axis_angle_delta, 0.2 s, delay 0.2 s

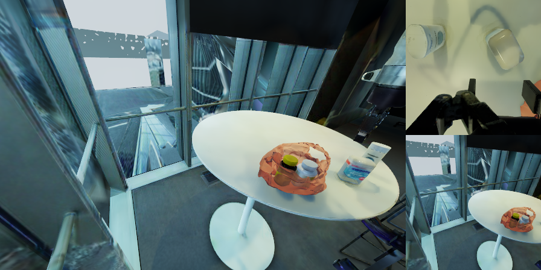R 429 -171 161, -1 0 -100, -1 100 0, 60. Camera 381 499 383, 73 -47 -49, -53 -85 2

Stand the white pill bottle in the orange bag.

position: -2.4 -5.7 0.5; rotation: 0.19 -0.25 0.95 1.6
